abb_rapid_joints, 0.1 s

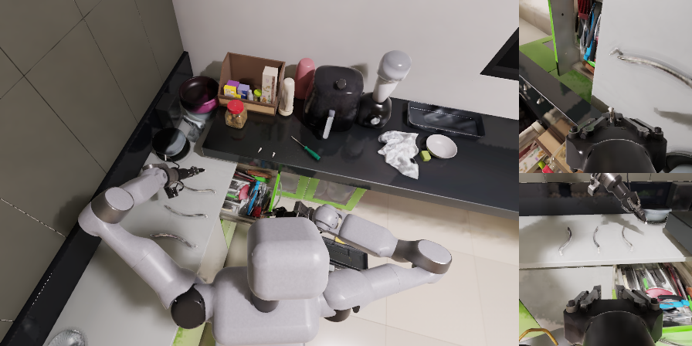R joints 4 16 -54 129 63 -23 -16, 362 -15 117, 26 78 -56, 95 -32 0, 23. L joints 115 49 -40 -86 25 -15 -26, 626 255 96, 53 -54 -65, 8 80 -59, 6. Camera -115 33 1268, 52 -4 -85, -4 -100 2
T_ROB_R: MoveAbsJ [3.9,16.0,-53.7,129.0,62.7,-23.2,-16.4], vmax, fine, tool0;
T_ROB_R: g_MoveTo 23.2;
T_ROB_L: MoveAbsJ [114.6,48.6,-39.9,-85.6,25.0,-14.8,-26.2], vmax, fine, tool0;
T_ROB_L: g_MoveTo 6.0;

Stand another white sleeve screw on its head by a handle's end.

T_ROB_R: g_MoveTo 24.3;
T_ROB_L: MoveAbsJ [116.3,47.0,-35.6,-79.0,40.5,-8.7,-36.7], vmax, fine, tool0;
T_ROB_L: g_MoveTo 0.0;
